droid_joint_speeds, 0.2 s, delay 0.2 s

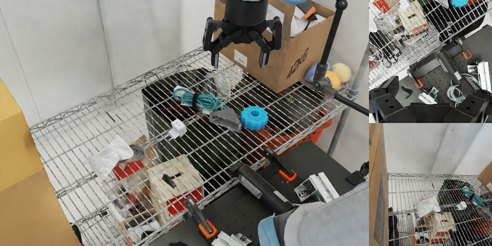R joints -205 -111 114 -93 -89 13, 365 -17 404, 1 1 -100, -61 -79 -2, 85. Camera -61 483 897, 53 -45 -72, -65 -76 0

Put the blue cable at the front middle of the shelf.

[0.00, 0.75, -0.20, -0.57, -0.02, -0.86, 0.00]
